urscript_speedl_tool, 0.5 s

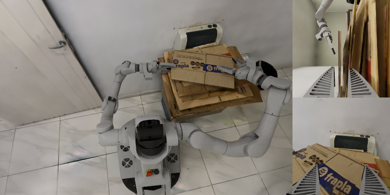R 511 799 663, -42 41 81, 89 0 46, 119. L 183 878 687, 100 -4 -3, 4 100 1, 36. Camera 1735, -1 89 46, 100 1 0

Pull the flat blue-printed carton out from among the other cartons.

speedl(in_tool([0.000, 0.000, 0.000, 0.00, 0.00, 0.00]), a=5) # right
rq_move(3) # right
speedl(in_tool([-0.002, 0.001, -0.002, 0.00, 0.00, 0.01]), a=5) # left
rq_move(246) # left
